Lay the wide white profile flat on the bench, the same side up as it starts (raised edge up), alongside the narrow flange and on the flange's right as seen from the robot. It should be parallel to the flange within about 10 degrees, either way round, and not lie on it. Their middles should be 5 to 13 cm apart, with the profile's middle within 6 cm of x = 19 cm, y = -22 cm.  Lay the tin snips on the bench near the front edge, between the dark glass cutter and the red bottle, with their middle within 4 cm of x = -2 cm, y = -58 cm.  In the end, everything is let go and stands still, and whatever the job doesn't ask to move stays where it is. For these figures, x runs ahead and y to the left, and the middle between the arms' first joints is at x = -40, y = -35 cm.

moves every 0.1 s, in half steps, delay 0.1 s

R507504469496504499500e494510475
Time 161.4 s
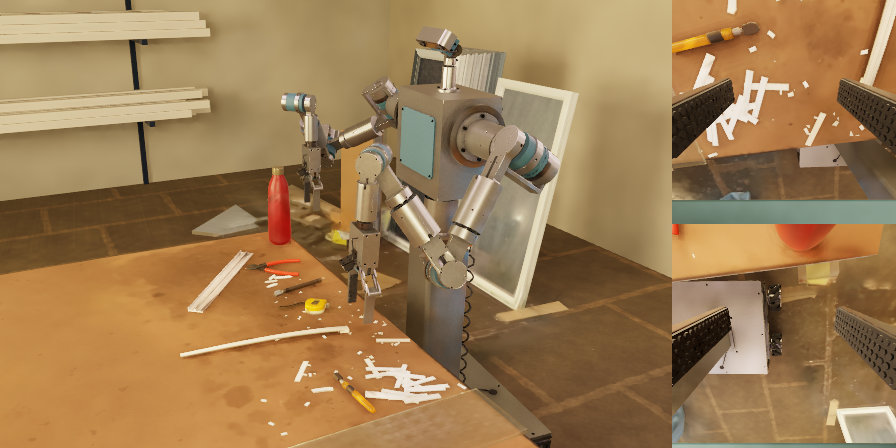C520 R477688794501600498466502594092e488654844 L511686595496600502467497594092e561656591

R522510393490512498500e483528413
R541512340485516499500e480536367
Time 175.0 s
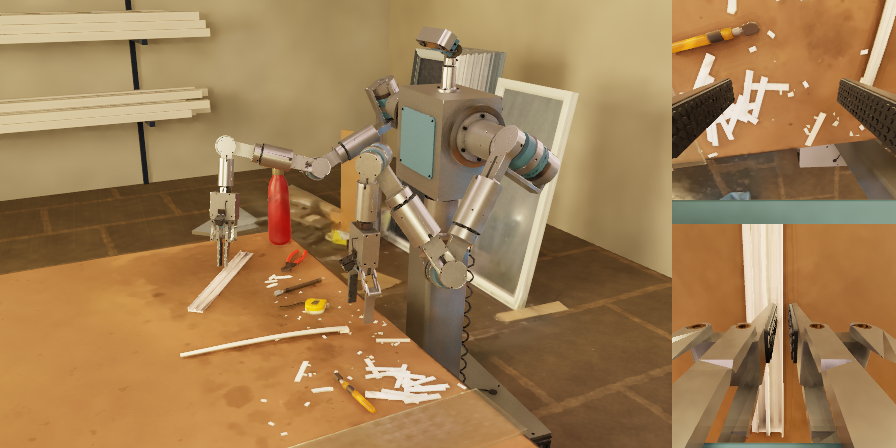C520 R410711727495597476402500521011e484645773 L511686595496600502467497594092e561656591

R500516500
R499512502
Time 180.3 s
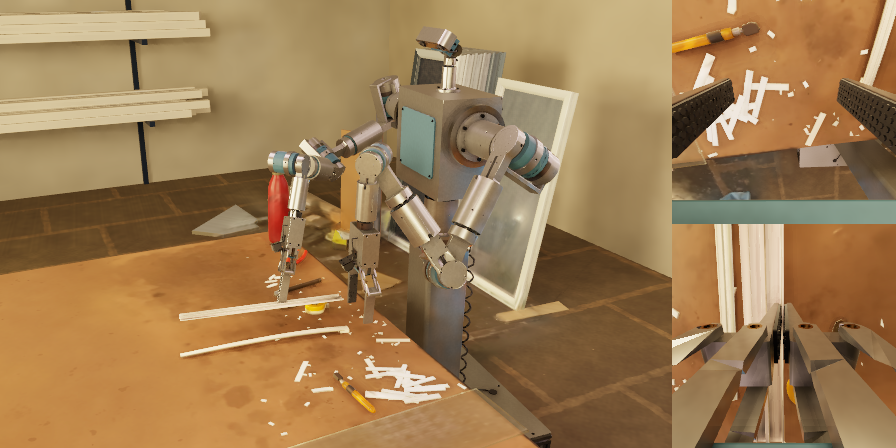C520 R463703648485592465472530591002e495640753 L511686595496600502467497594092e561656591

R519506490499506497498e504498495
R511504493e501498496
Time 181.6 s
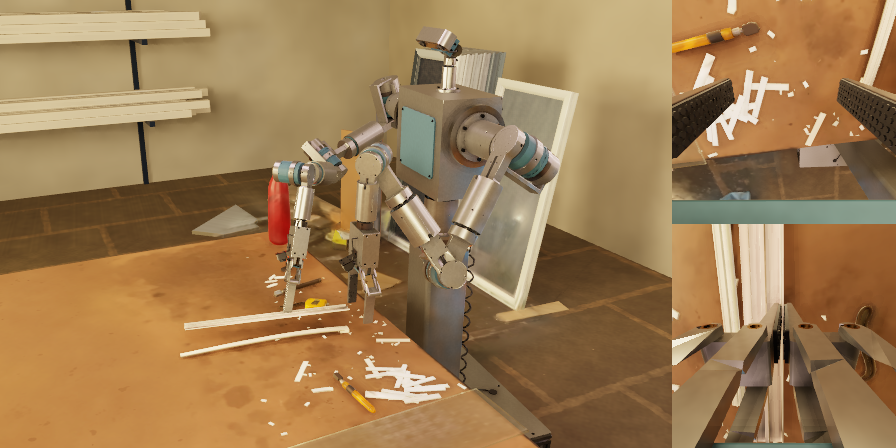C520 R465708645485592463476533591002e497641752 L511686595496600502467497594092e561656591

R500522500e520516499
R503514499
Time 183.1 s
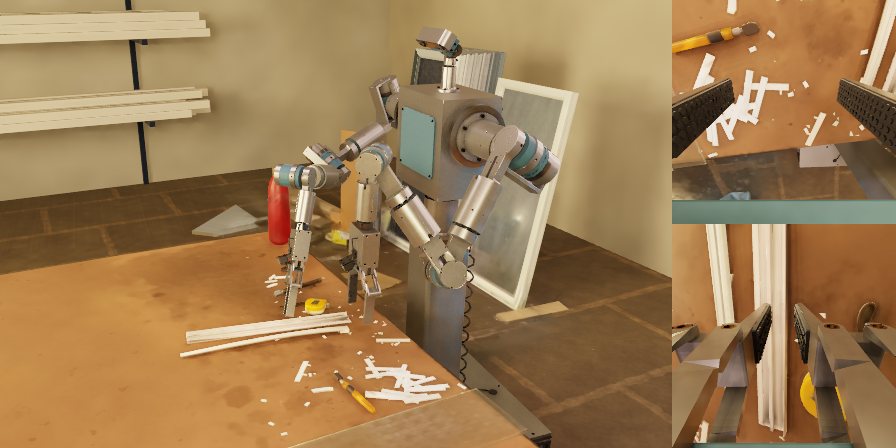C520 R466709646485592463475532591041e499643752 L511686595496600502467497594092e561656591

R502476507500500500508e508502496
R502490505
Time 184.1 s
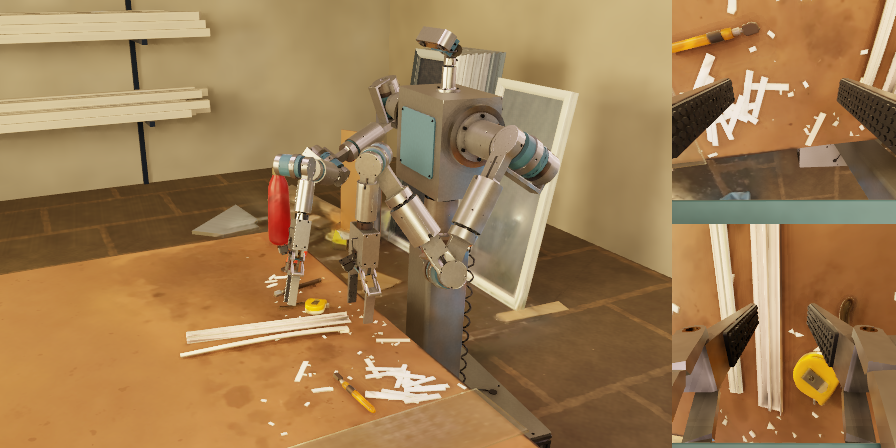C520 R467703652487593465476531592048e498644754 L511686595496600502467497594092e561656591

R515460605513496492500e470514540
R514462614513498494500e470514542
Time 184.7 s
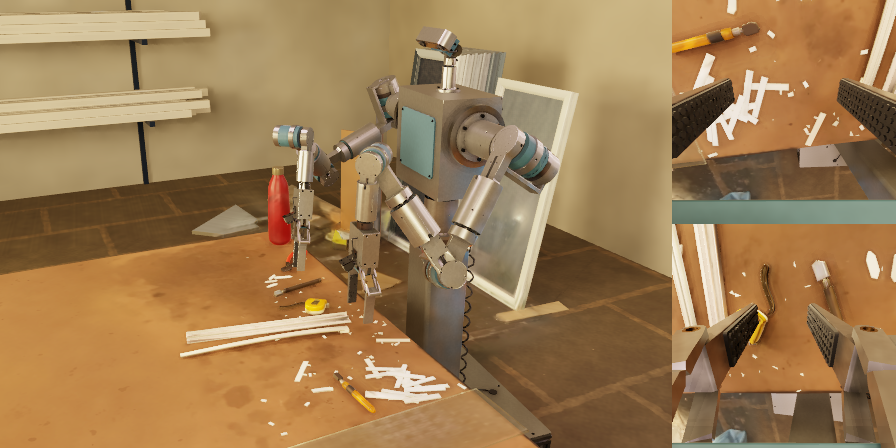C520 R471692682493597477475521594048e490648765 L511686595496600502467497594092e561656591

R501498504
hold
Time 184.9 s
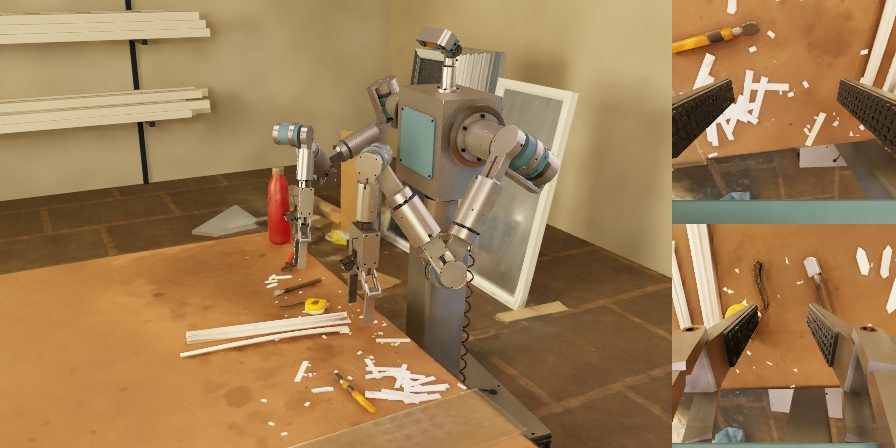C520 R472692683494597478475520595048e490648765 L511686595496600502467497594092e561656591

hold
hold
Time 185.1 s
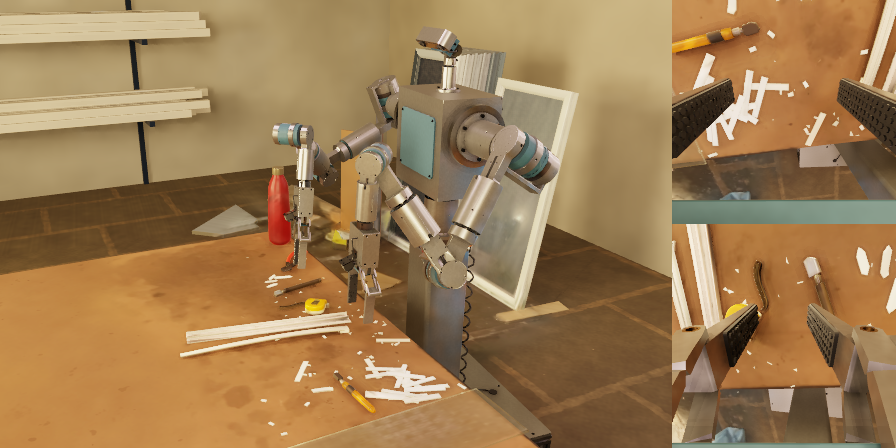C520 R472692683494597478475520595048e490648765 L511686595496600502467497594092e561656591

hold
hold
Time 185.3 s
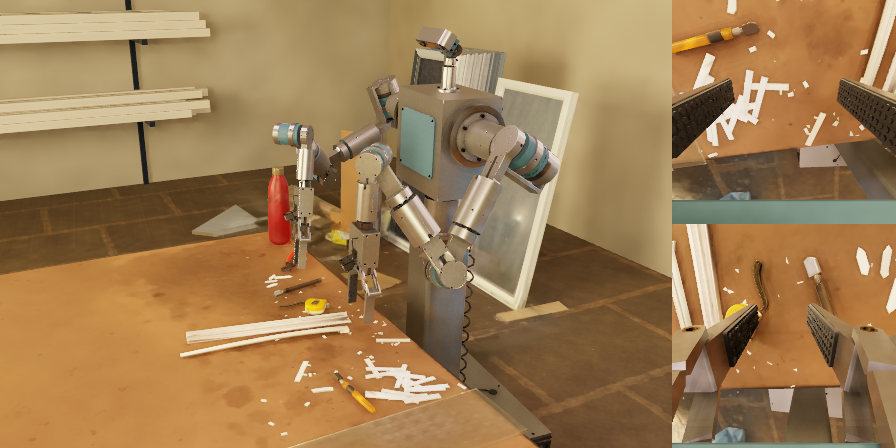C520 R472692683494597478475520595048e490648765 L511686595496600502467497594092e561656591

hold
hold
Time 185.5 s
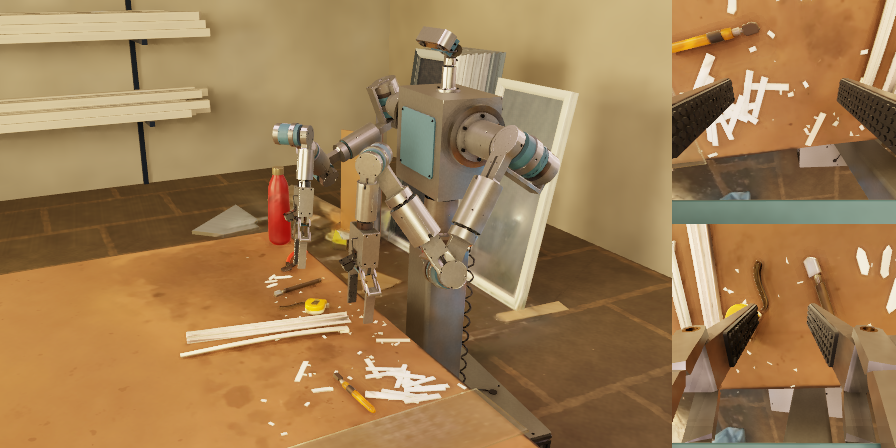C520 R472692683494597478475520595048e490648765 L511686595496600502467497594092e561656591

hold
hold
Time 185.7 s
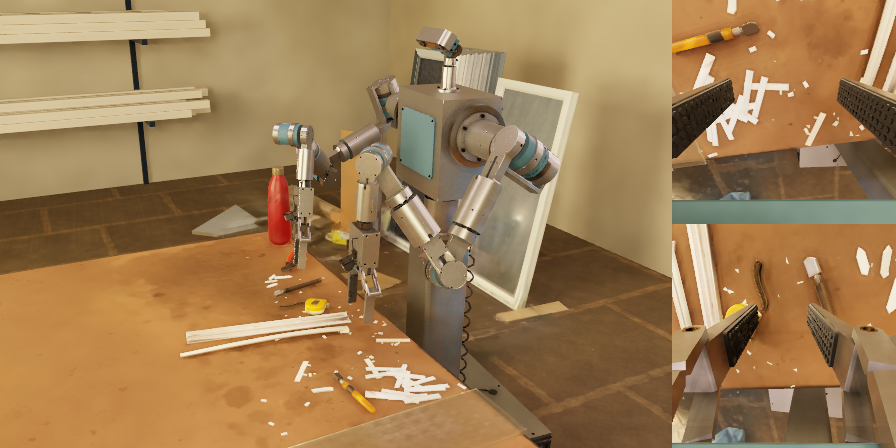C520 R472692683494597478475520595048e490648765 L511686595496600502467497594092e561656591

hold
hold
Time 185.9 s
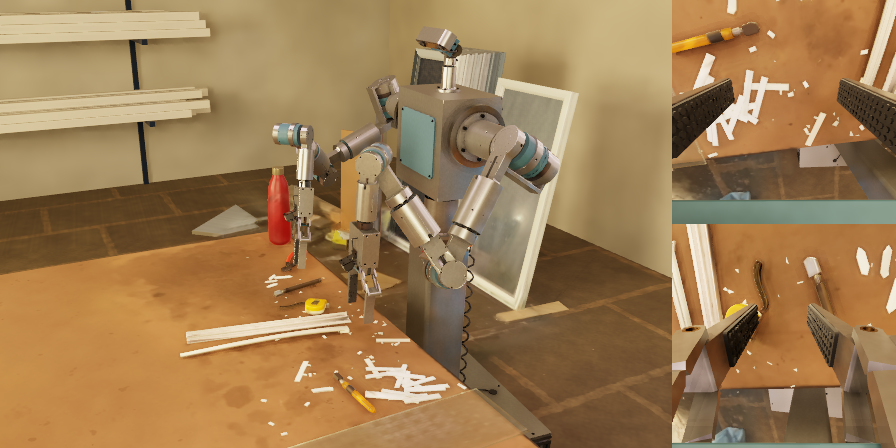C520 R472692683494597478475520595048e490648765 L511686595496600502467497594092e561656591

hold
hold
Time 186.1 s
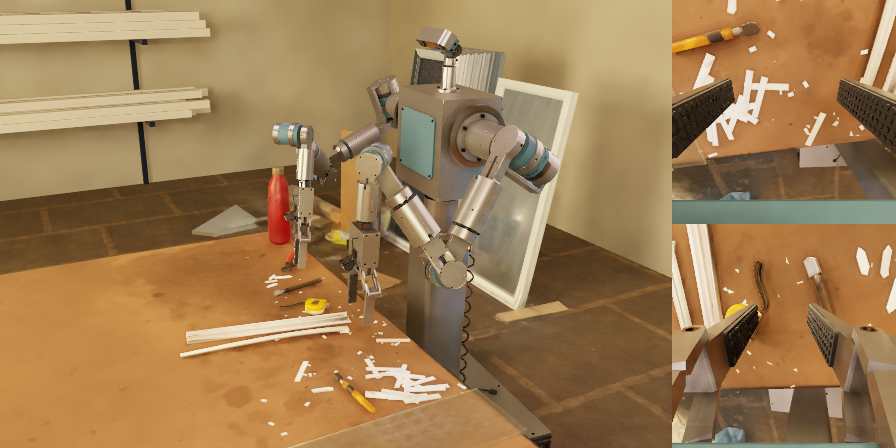C520 R472692683494597478475520595048e490648765 L511686595496600502467497594092e561656591

done
